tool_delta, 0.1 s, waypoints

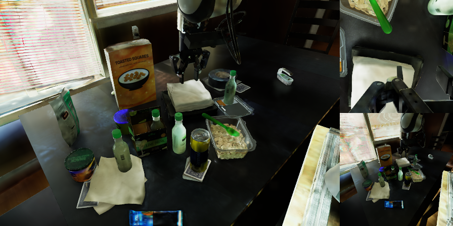R 54 337 646, -3 100 -1, -92 -3 -40, 52. Camera 560, -2 60 80, 100 4 0

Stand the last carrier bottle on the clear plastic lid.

R530569506504500501499
